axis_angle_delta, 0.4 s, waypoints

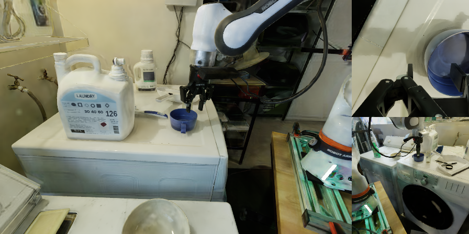R 501 114 191, 3 5 -100, 60 80 6, 56. Camera 323 689 479, 36 -80 -48, -90 -42 3

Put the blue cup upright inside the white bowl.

position: -0.2 0.0 -0.1; rotation: -0.06 -0.05 -1.00 0.3; gripper: 5.2
